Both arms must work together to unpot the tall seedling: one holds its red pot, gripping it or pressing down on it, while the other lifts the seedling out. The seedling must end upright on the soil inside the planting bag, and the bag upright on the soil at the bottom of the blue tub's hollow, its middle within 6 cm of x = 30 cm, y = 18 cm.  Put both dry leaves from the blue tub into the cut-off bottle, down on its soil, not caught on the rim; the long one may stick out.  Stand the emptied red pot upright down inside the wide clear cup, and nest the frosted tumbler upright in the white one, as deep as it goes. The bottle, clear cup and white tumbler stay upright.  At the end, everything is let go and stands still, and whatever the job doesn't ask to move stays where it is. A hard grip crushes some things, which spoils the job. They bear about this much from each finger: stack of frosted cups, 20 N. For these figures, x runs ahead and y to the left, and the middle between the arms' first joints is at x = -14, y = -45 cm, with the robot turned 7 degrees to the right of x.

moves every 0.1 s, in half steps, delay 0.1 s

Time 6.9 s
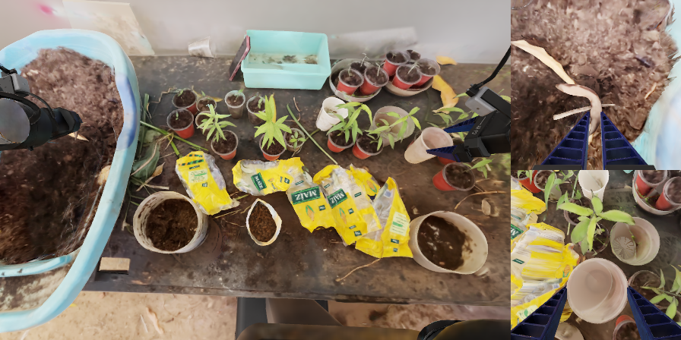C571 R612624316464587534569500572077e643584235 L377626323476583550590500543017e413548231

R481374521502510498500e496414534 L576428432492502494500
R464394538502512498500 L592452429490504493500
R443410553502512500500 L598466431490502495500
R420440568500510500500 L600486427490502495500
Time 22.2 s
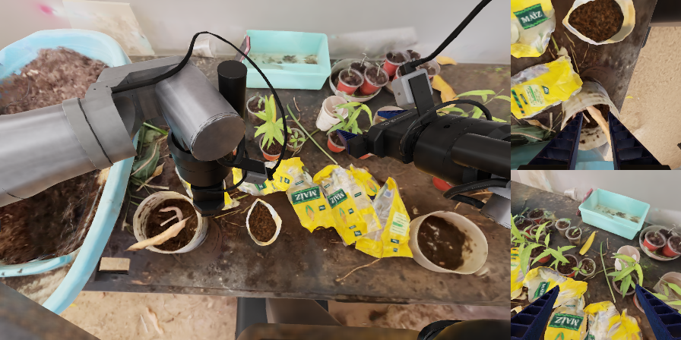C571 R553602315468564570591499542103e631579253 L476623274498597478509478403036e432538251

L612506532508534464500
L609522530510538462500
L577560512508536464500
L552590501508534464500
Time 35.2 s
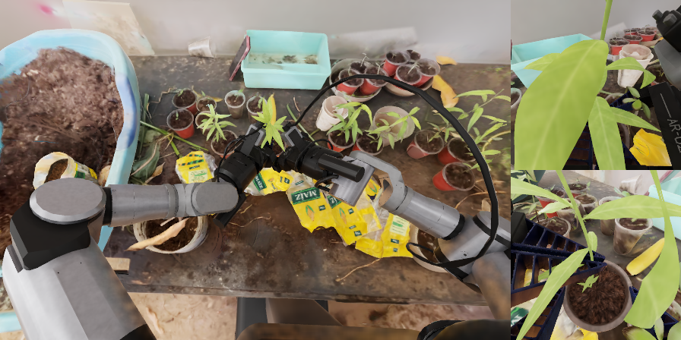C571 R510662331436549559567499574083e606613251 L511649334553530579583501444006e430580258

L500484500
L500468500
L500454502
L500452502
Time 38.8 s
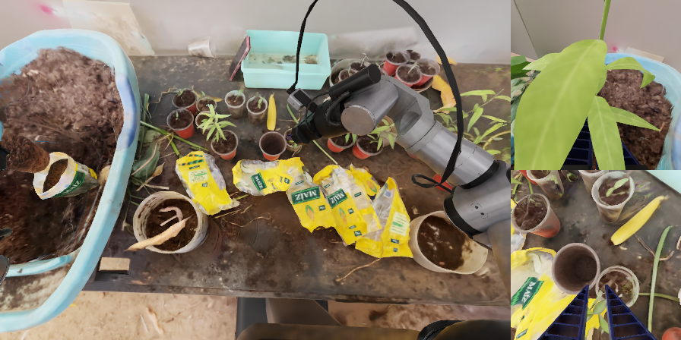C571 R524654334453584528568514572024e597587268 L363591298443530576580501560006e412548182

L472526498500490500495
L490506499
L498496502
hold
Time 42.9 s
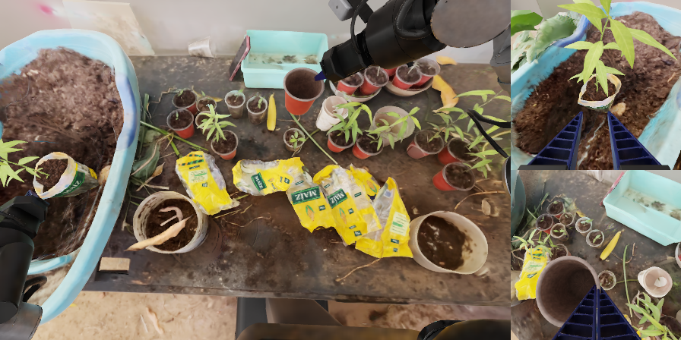C571 R534597341459582541583515553004e601561270 L377610275444552565576500565036e419545170

R622488511500518500497
R626502511498518498497
R624504511498518498497
R624504511500518500497
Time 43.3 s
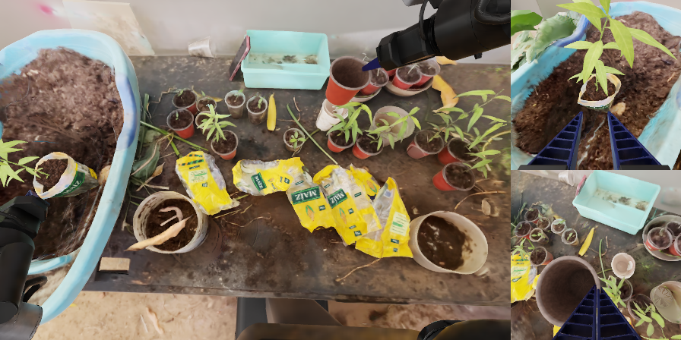C571 R559594343466582546590515541004e614561265 L377610275444552565576500565036e419545170

R626504511500520500497
R624504511500518500497
R624504511498518500497
R628506511498520502497e529508480
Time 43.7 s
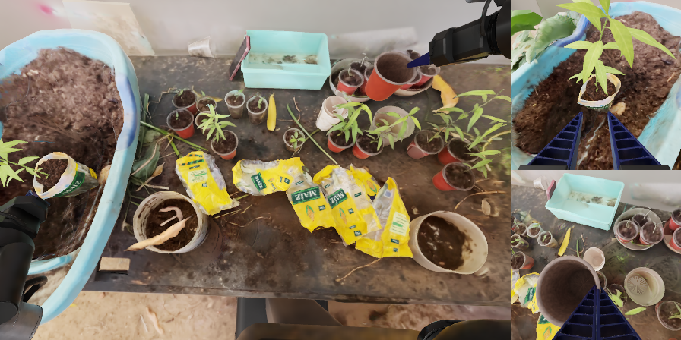C571 R585595346472582550595514529004e624561259 L377610275444552565576500565036e419545170

R628508509498520502497e525508481
R622530509498524500497
R616550510500524500497
R584586507498524500497
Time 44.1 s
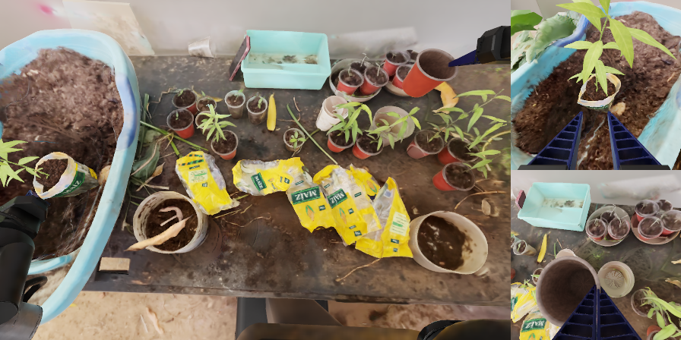C571 R609598348479582554598515515004e630563255 L377610275444552565576500565036e419545170

R560608501498524500497
R528624498498518498497
R518626495498518498497
R506606494498512500497
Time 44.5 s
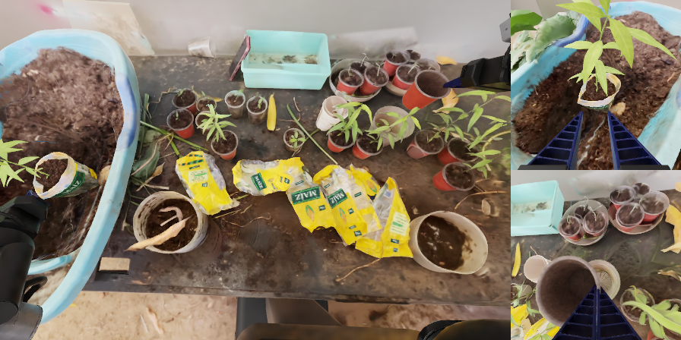C571 R620619350488581557599515498004e635572250 L377610275444552565576500565036e419545170

R502584494498508500497e498548492
R502544498e496530498
R496516498
hold
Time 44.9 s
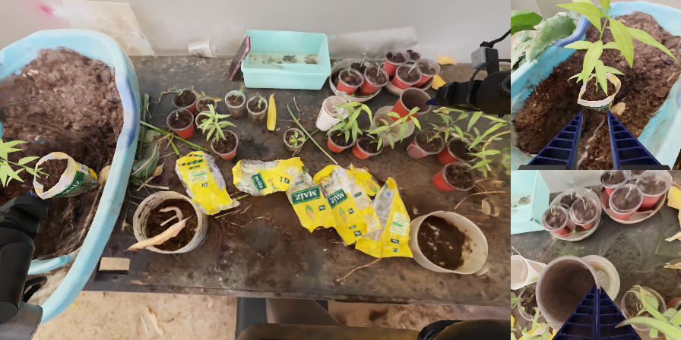C571 R621632349491582557599515493004e635579248 L377610275444552565576500565036e419545170

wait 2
R496526500
R492550500
R492572496
R496576496
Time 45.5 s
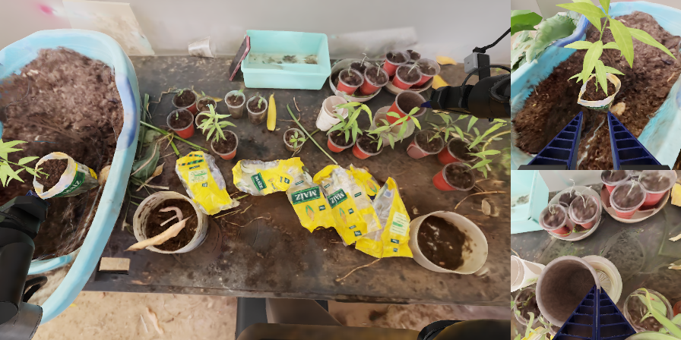C571 R620638350491581558599515493004e635582248 L377610275444552565576500565036e419545170

R502578496
R502576496
R502568496
R502562496
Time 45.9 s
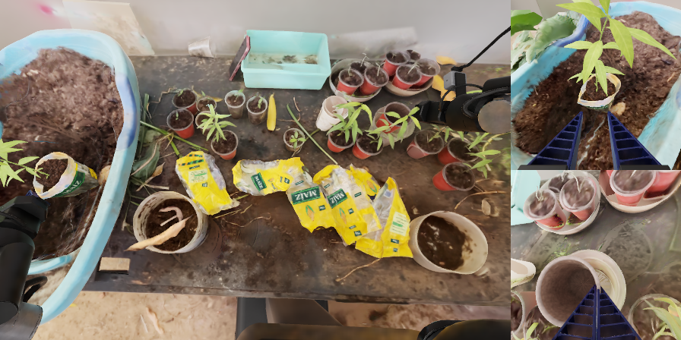C571 R619652350491581557599516493004e633588247 L377610275444552565576500565036e419545170

R502546496
R502534494
R502524498
R502524496
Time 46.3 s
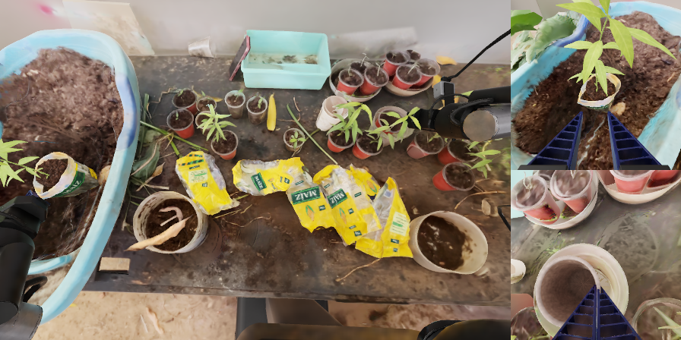C571 R619660349491581557599516493004e632592247 L377610275444552565576500565036e419545170

R498516498498500498514
R496510498498500498508
R496504498
hold
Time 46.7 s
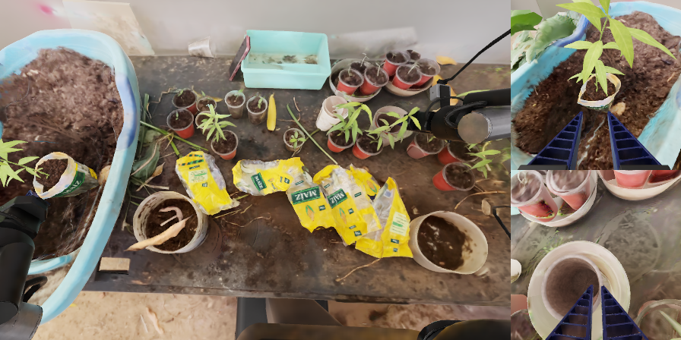C571 R619662349492582557599515493012e631593248 L377610275444552565576500565036e419545170

hold
R502504498
R502504498
hold
hold
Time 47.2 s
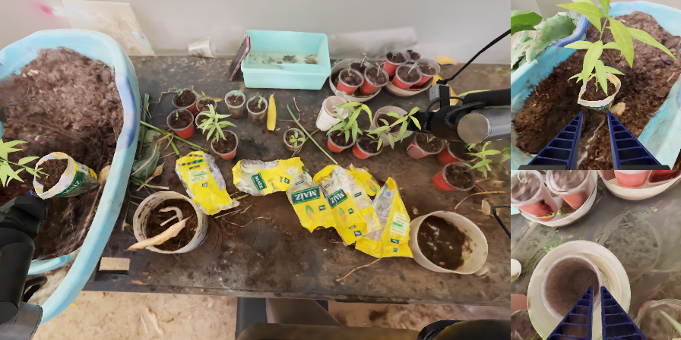C571 R619662349492582557599515493012e631592248 L377610275444552565576500565036e419545170

hold
R502478500
R506456498
R506432502
R504426498
R498402496
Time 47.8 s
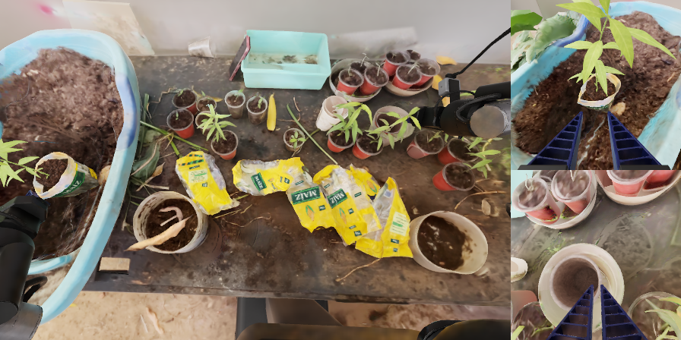C571 R620654348492582556599514493012e633588247 L377610275444552565576500565036e419545170

R498382492
R494372494
R496374492
R496398494
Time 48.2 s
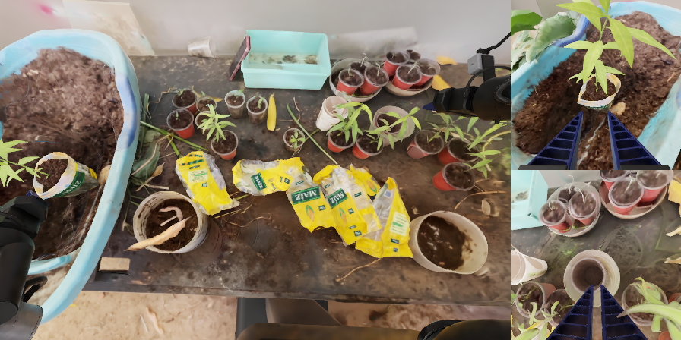C571 R620632346492583556599514493012e637579246 L377610275444552565576500565036e419545170

R498420496e500478504
R498462496e498494504
R496484502
hold
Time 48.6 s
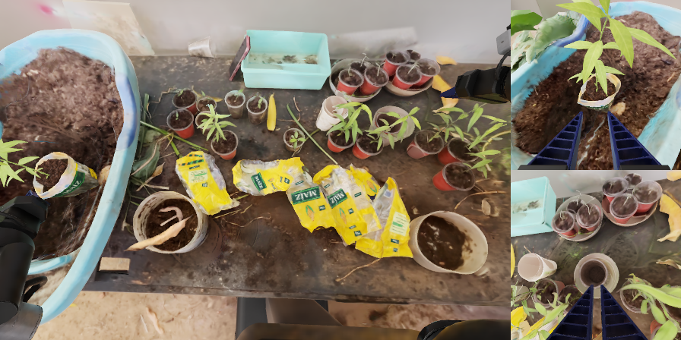C571 R620619345492582557599514493012e637574247 L377610275444552565576500565036e419545170

hold
hold
hold
hold
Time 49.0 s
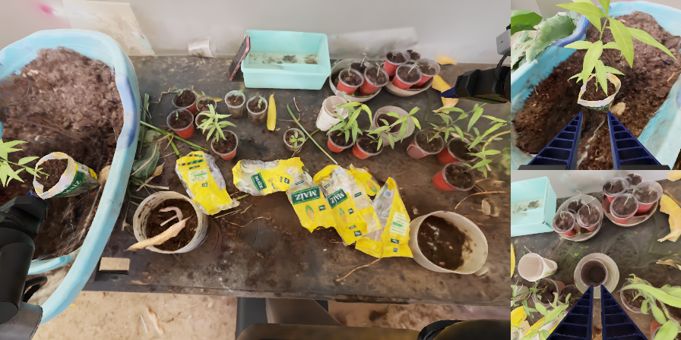C571 R620619345492582557599514493012e637574247 L377610275444552565576500565036e419545170

hold
hold
hold
hold
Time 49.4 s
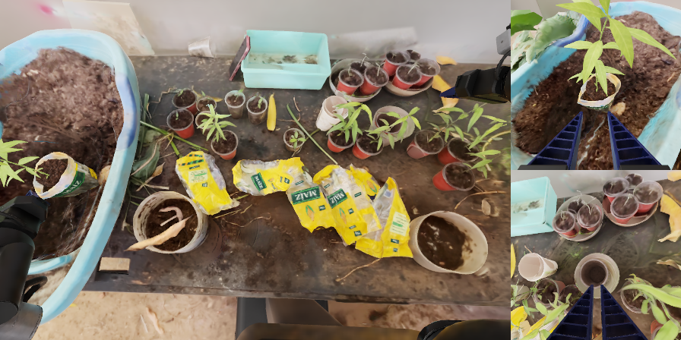C571 R620619345492582557599514493012e637574247 L377610275444552565576500565036e419545170

hold
hold
hold
hold
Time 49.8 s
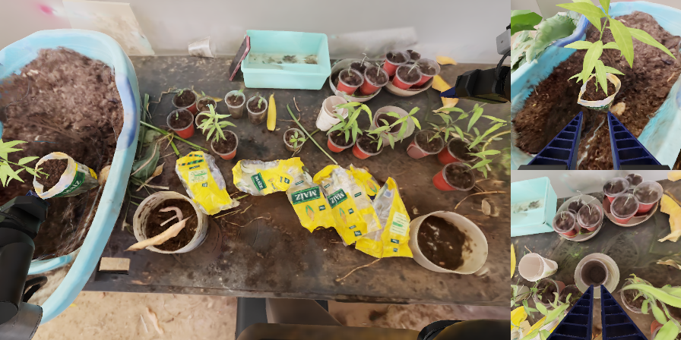C571 R620619345492582557599515493012e637574247 L377610275444552565576500565036e419545170

done
